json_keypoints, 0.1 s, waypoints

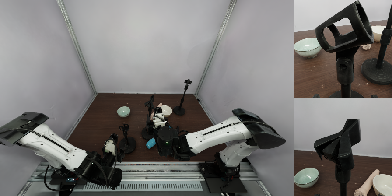R 174 -35 264, 98 18 -1, 18 -98 0, 60. L 102 144 139, 93 -32 -14, -33 -94 -2, 55. Camera -187 11 670, 79 -2 -62, -1 -100 2
{"right": {"points": [55.8, -57.2, 264.8, 166.3, 4.2, 264.1, 181.1, -74.6, 264.0]}, "left": {"points": [-10.5, 182.8, 156.2, 89.2, 108.3, 138.2, 114.2, 179.3, 140.0]}}

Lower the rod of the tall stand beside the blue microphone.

{"right": {"points": [78.7, -46.9, 258.1, 192.8, 7.7, 254.7, 202.8, -71.4, 258.1]}, "left": {"points": [-5.9, 165.3, 163.4, 93.2, 89.9, 146.7, 118.7, 160.6, 147.3]}}
